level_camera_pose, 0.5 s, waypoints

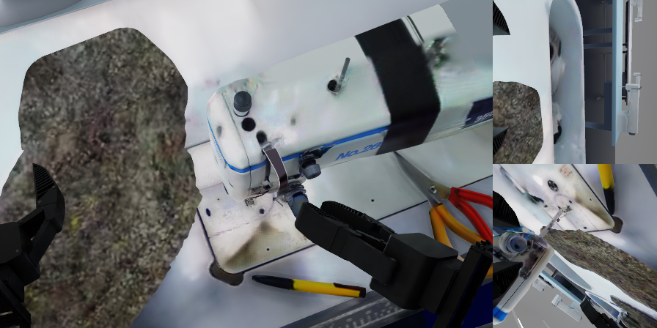R 75 627 176, -71 41 57, -62 -75 -24, 39. L -286 656 236, -22 29 93, 97 -1 23, 94. Camera 762, 0 94 35, 100 0 0
R519657294429541557438425476039 L428664309478529593597499523094

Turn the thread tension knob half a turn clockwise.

R516658296429541557438425476016
